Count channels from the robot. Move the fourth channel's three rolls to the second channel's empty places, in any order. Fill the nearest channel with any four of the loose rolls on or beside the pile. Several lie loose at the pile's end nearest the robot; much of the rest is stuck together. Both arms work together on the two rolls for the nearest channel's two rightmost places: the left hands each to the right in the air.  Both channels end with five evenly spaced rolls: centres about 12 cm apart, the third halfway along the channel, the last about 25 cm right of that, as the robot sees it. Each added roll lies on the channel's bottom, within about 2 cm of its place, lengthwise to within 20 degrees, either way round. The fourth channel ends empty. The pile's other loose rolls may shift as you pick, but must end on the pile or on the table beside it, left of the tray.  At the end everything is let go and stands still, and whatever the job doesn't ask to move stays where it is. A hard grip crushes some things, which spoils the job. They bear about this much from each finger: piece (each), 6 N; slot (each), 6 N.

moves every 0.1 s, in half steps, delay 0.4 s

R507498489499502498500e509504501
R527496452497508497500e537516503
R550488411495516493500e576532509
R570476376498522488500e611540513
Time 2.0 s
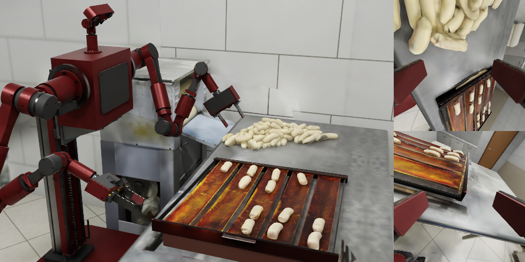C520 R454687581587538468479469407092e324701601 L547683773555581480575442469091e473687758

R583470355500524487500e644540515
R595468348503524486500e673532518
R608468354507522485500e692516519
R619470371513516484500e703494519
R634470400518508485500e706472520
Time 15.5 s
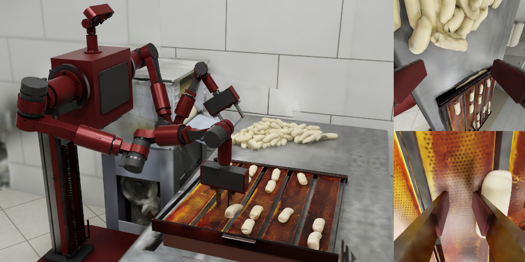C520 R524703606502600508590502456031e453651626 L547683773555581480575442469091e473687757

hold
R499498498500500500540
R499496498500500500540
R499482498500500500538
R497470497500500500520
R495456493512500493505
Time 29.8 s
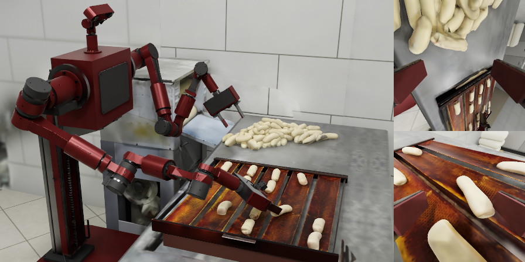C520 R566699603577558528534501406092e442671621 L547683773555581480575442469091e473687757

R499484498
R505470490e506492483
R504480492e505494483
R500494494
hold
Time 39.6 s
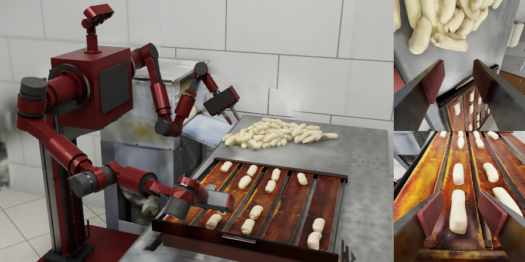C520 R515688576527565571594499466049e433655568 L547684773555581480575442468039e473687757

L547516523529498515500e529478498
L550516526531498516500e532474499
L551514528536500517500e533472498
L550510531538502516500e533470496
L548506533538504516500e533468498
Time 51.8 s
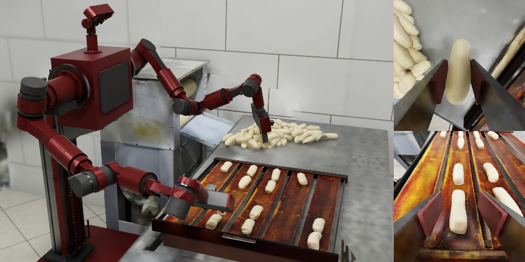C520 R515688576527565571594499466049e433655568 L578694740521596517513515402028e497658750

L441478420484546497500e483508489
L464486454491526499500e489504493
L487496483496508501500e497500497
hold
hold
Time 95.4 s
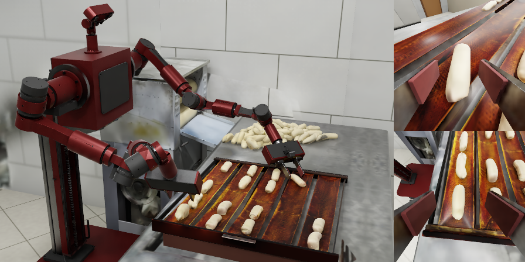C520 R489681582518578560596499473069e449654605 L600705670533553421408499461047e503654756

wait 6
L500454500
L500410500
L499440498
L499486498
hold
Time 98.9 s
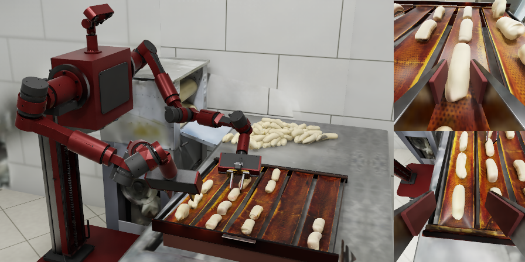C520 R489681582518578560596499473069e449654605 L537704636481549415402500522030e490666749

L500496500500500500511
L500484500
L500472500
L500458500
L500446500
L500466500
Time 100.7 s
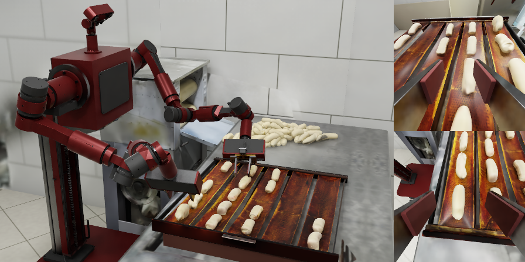C520 R489681582518578560596499473069e449654605 L542689640486548413402506519041e489666748

L600494698511462477500e473516495
L579516722518458485500e475514494
L553534736521454492500e475512494
L519552742521454499500e472512493
L486562735521456505500e474510493
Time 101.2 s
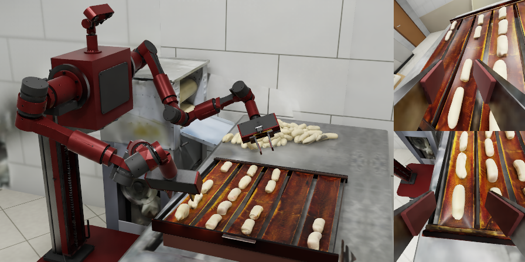C520 R489681582518578560596499473069e449654605 L572678676521548415406534496041e483670747

L459564713521460511500e476508494
L439560682520466514500e481508494
L434550646516472513500e483506495
L444538604510478511500e486504497
L466522557505486507500e492502496
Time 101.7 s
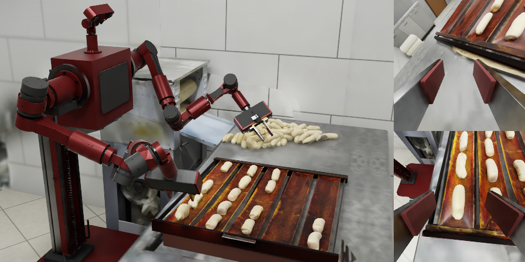C520 R489681582518578560596499473069e449654605 L579689738552562441415541467041e477673746

L487508522e497500499
L498502505
hold
hold
hold
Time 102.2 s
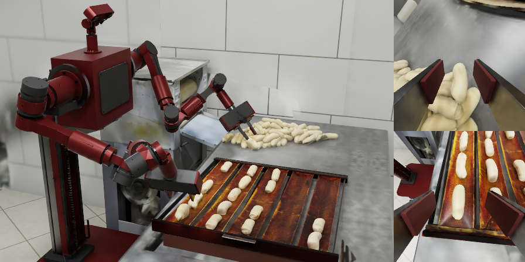C520 R489681582518578560596499473069e449654605 L566700767556572459419537454041e473674745

L509520501e498508507
L527558499500502500500e494524519
L528568500e494528524
L512536504e497516514
L503508501
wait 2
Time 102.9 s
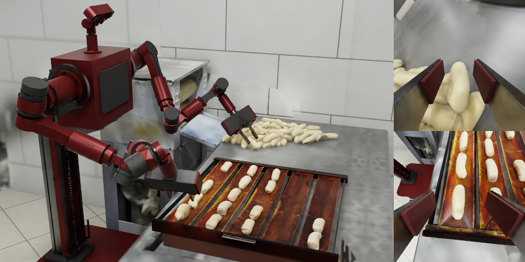C520 R489681582518578560596499473069e449654605 L568705767556572459419537455041e472676746

hold
L503500501500500500487
L503500501500500500487
L503498503500500500495
L503498503
hold
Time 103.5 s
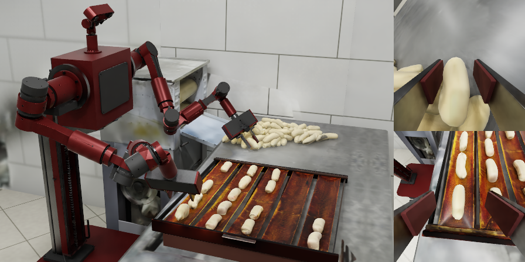C520 R489681582518578560596499473069e449654605 L570710767555573459418536455041e472678748

hold
hold
hold
L482460498
L464418496
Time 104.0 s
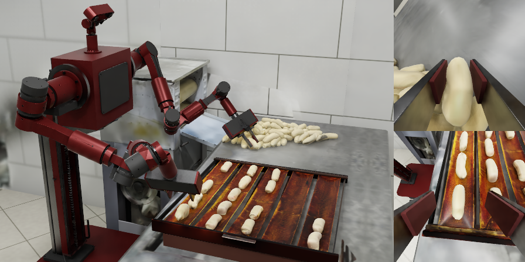C520 R489681582518578560596499473069e449654605 L570710767555573459419537455030e472678748

L477442496
L495484498
hold
hold
hold
L504498488500504500500e500500500
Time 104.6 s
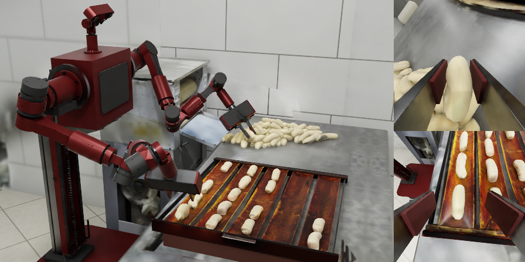C520 R489681582518578560596499473069e449654605 L567698767556572459419538455029e474674745

L510488452496510501500e502500499
L515478403492520503500e501498497
L512470359491530503500e502496495
L499462323492536507500e504492492
L478462299496540512500e505490490
L451468290499544515500e505488490
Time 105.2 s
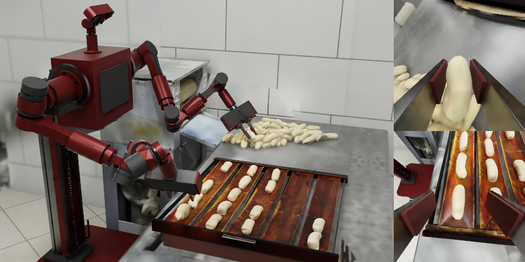C520 R489681582518578560596499473069e449654605 L567698763554572457417536457029e474674745

L422476294506546517500e506488487
L400486309513544519500e505486485
L383500332518540519500e505484483
L375512363523536517500e503484484
L378520394526532514500e501484485
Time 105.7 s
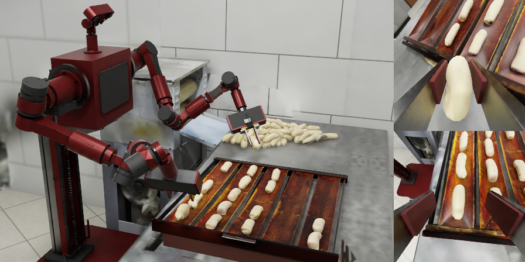C520 R489681582518578560596499473069e449654605 L564689716530573438405526485029e475672743

L391524423528524511500e501486485
L410526446524518508500e500488487
L433522467518514504500e499492492
L462512484511506502500e501496496
L485506495e501498497
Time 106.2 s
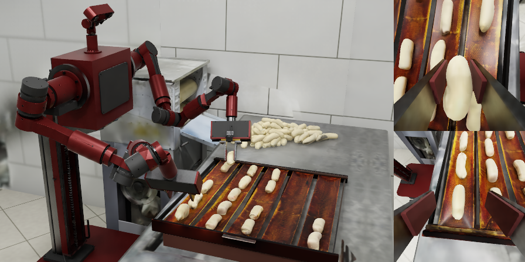C520 R489681582518578560596499473069e449654605 L531690672494586450403507524029e476668739

hold
hold
hold
hold
L501514502502500499500e499504503
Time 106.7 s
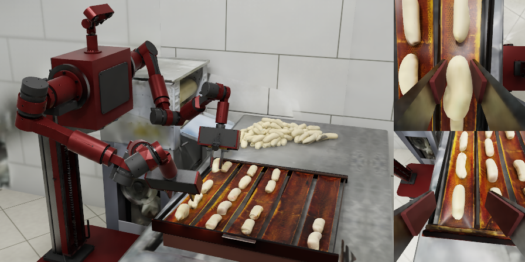C520 R489681582518578560596499473069e449654605 L519694666487591461405500532029e476667738

L501542502506500498500e496514506
L499548503506500498500e495516508
L499526503e498508505
L500506500
hold
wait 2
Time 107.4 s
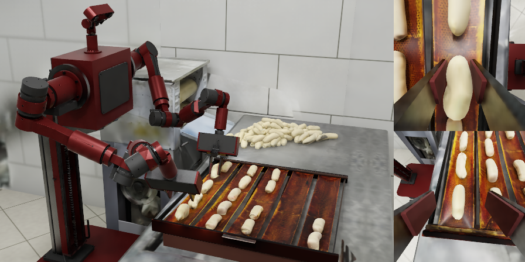C520 R489681582518578560596499473069e449654605 L518701666487593464405499532029e475669738

L500498500500500500540
L500496500500500500540
L500482500500500500518
L500470500
L502438499
L502410499
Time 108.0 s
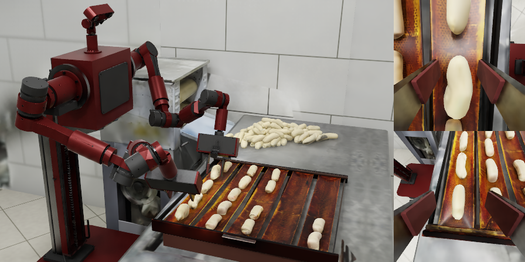C520 R489681582518578560596499473069e449654605 L518702666487593464405499532061e475668738

L501440497
L500482500
hold
hold
hold
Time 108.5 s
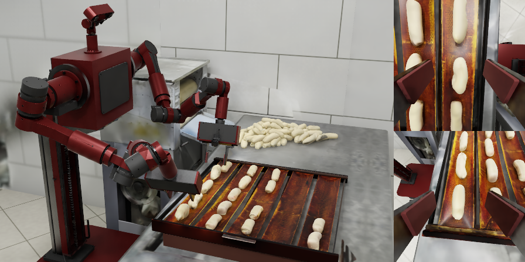C520 R489681582518578560596499473069e449654605 L519690667488593465405500532069e477663736

hold
hold
hold
hold
hold
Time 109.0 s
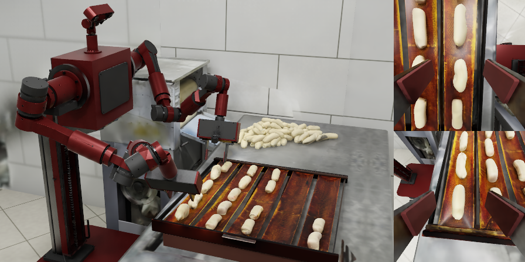C520 R489681582518578560596499473069e449654605 L519687666488593464405501533069e478661735

hold
hold
hold
hold
hold
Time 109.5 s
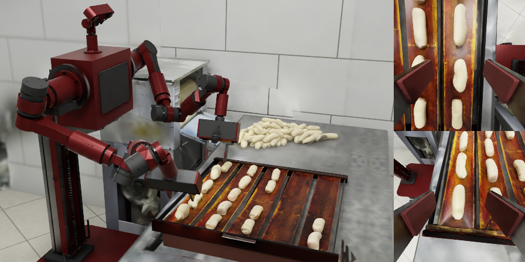C520 R489681582518578560596499473069e449654605 L519687666488593464405501533070e478661735

hold
hold
hold
hold
hold
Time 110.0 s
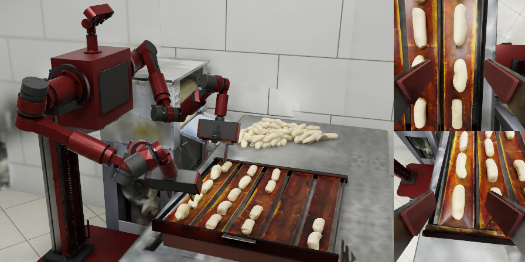C520 R489681582518578560596499473069e449654605 L519687666488593464405501533070e478661735

done
